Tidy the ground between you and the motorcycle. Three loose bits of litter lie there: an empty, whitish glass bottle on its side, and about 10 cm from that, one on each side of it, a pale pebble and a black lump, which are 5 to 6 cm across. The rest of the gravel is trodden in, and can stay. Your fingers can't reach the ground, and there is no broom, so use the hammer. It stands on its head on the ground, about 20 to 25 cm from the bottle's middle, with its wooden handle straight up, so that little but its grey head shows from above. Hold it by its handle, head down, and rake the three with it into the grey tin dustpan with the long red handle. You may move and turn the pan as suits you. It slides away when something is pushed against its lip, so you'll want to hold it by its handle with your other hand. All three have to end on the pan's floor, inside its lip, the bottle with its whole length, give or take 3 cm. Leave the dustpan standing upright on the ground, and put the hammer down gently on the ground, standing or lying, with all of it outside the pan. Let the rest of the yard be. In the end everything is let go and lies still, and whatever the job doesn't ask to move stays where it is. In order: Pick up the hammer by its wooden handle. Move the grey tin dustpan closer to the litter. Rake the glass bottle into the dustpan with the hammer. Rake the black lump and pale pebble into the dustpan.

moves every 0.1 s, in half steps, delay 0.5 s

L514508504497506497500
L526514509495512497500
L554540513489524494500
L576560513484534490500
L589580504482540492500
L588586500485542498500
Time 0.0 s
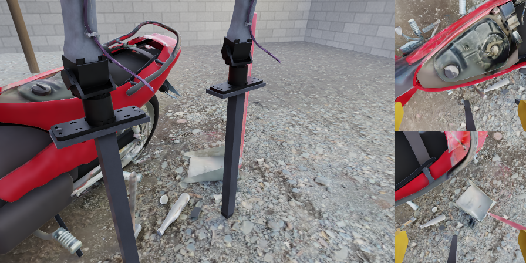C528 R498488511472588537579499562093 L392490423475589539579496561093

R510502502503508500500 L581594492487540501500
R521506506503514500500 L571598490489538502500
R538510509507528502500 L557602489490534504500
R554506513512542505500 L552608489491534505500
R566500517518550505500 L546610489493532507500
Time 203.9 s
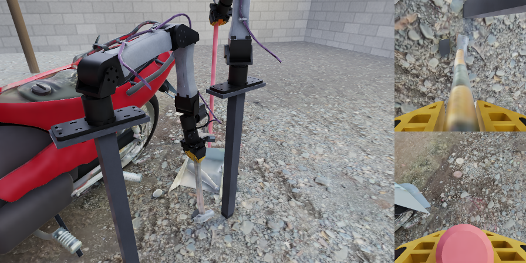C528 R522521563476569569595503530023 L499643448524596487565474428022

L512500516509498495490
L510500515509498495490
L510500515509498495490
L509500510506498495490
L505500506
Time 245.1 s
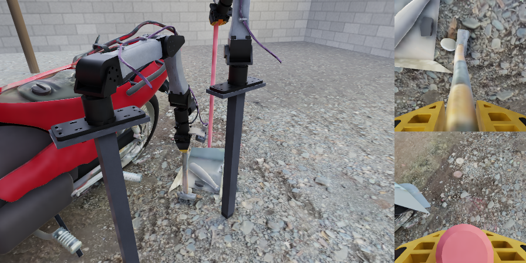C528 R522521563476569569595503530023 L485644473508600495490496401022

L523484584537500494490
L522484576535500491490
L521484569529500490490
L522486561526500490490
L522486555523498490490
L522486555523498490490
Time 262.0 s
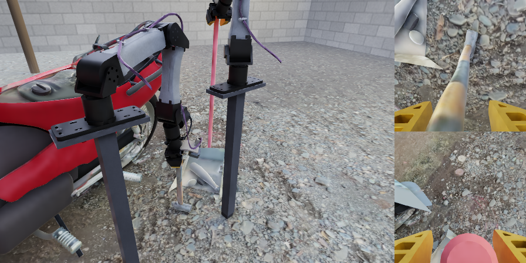C528 R521521564475570567595504531058 L480644451511599513488514402046

R509480474500500500506 L502498506501500499506
R516458451500500500514 L502498506501500499508
R523436429500500500512 L502498506501500499505
R525422411499498499517 L502498506501500499509
R524424404497496500512 L502498506501500499507
R517446413493494498512 L502498506501500499513
R512462426490494498506 L502498506501500499510
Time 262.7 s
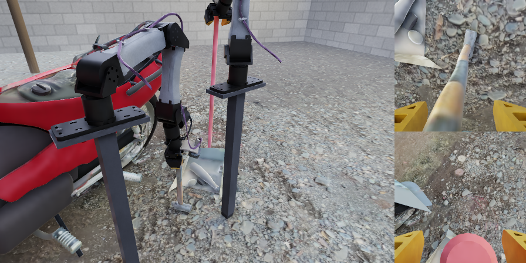C528 R522520564476570567595504531069 L479644451510599513488514402053

R503476446493492498500 L502498506501500499506
R498486462493492498500 L502498506
R498490470496494498500 L504498504
R496488474499494499500 L504498504
R497486479 L503498503
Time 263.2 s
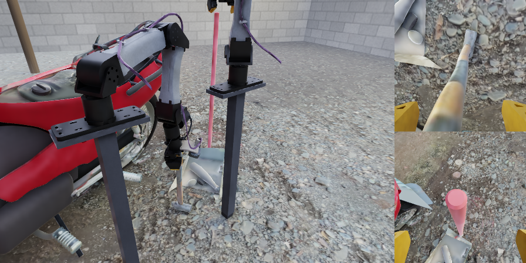C528 R527506552477569569596504528092 L479644451510599513488514402071

R496486480 L503498503
R498486483 L503498503
R498490489
R500496494
hold
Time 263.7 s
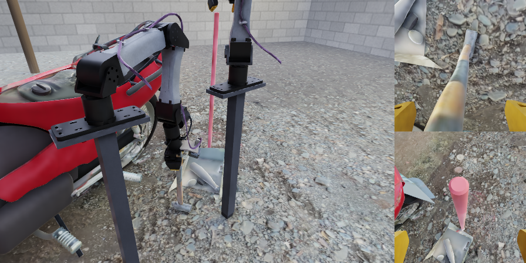C528 R527506549476571566595505529092 L479644451510599513488514402071

hold
hold
hold
L502494506500500500521
L502490509500500500521
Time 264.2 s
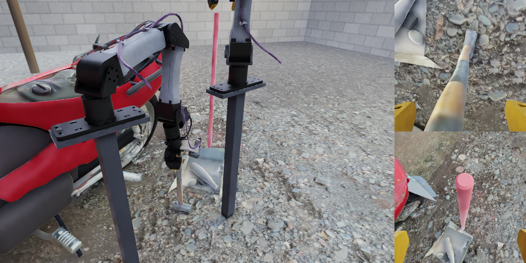C528 R527504547475571566595504531092 L479644451510599513488514402071

L504472510500500500511
L502456511
L501436510
L499428501
L494426490
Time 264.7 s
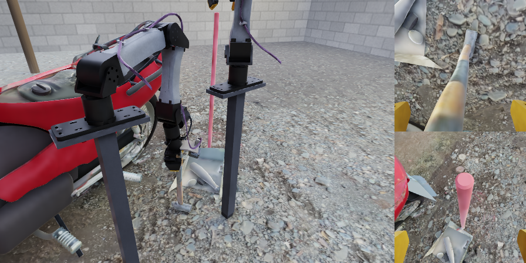C528 R527504547475571566595504531092 L479644451510599513488514402091

L490424480494500502500
L489418472493500504500
L489410472493500504500
L492418475493500504500
L492430475493500504500
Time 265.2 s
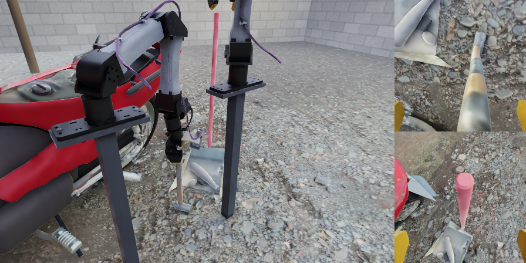C528 R527504547475571566595504531092 L481633455512598516488518402091

L489462472490500504500
L486488467488500505500
L486504467488500505500
L488504468490500504500
L489504472493500504500
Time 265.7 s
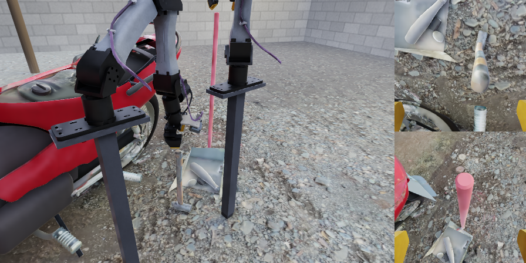C528 R527504547475571566595504531092 L481616456513598518488520403091

L490502474493500504500
L494502481494500502500
L498498491
L501496499
L503496500
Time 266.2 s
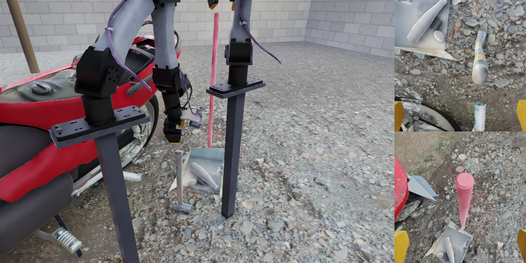C528 R527504547475571566595504531092 L481614454512598516488517402091

L504496502
hold
hold
hold
hold
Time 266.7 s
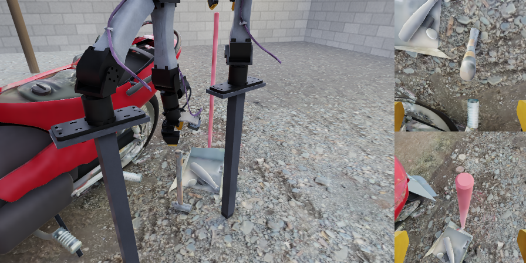C528 R527504547475571566595504531092 L479615451511599513488514402092

hold
hold
hold
hold
hold
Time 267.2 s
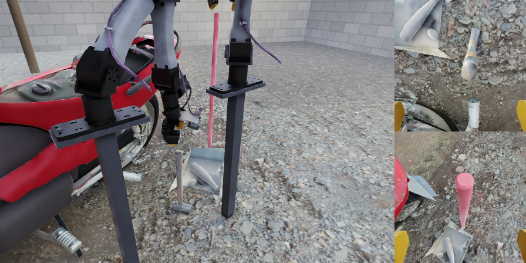C528 R527504547475571566595504531092 L479614452511599513488515402092

hold
hold
hold
hold
hold
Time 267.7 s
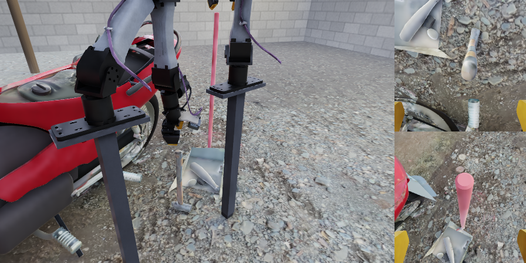C528 R527504547475571566595504531092 L479614452511599513488515402092

done
